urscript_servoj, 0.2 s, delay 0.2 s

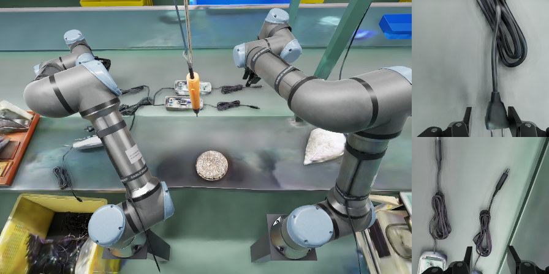R joints -72 -114 -87 -67 104 96, 635 -174 156, -5 24 -97, -98 -21 0, 42. L joints -61 -137 -70 -63 90 121, 725 559 20, 0 0 -100, -100 4 0, 44. Camera -139 -12 983, 50 2 -86, 1 -100 -2
servoj([-1.2618, -1.9919, -1.5269, -1.1662, 1.8187, 1.6679]) # right
rq_move(132) # right
servoj([-1.0593, -2.3836, -1.2247, -1.1063, 1.5751, 2.1109]) # left
rq_move(126) # left

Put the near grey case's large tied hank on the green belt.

rq_move(133) # right
servoj([-1.0607, -2.3271, -1.1951, -1.1919, 1.5750, 2.1093]) # left
rq_move(128) # left
